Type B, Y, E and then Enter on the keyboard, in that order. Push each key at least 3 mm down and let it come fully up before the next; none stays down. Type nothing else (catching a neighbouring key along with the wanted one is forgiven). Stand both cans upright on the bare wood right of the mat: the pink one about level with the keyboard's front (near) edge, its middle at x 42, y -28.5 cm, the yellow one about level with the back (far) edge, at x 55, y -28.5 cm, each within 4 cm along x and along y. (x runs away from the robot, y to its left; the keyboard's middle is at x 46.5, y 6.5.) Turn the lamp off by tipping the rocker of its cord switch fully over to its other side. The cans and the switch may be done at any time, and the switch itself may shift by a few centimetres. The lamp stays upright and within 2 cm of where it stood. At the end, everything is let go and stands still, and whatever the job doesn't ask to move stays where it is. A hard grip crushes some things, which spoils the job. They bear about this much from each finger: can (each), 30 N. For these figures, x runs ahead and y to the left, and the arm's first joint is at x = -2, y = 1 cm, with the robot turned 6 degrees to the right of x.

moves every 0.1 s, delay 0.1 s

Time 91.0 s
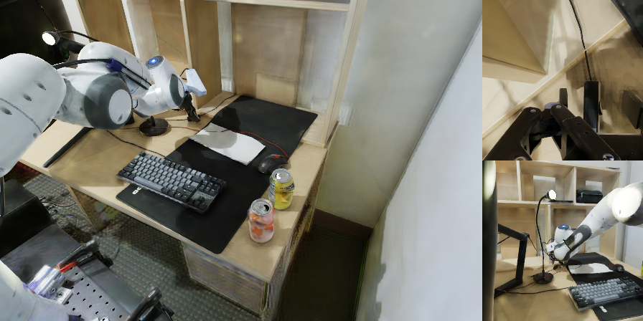C539 R448651514525584548541536416060e416558374

R494438485
R494452485
R495471485
R496491487
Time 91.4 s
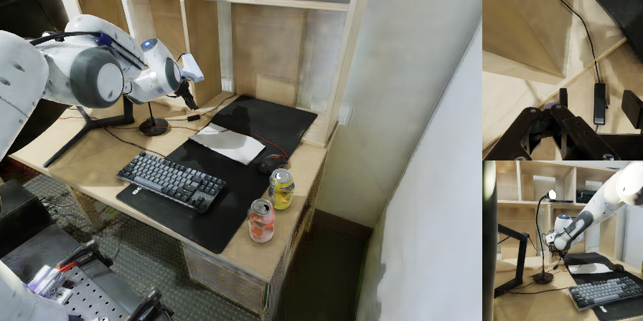C539 R447635513525583549541537416060e416547373

R497503490
R498506494
R499504498
hold
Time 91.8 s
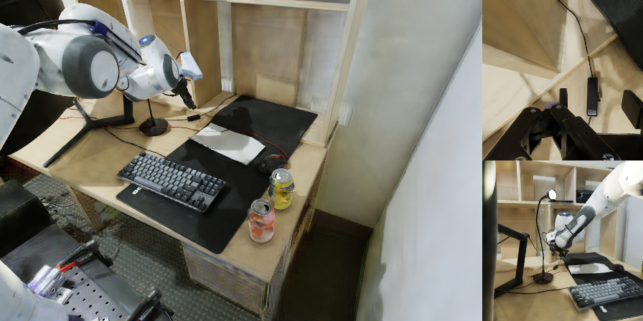C539 R447636510525585547541535415060e416543372

R500498502
R500498502
R501498502
R501499502
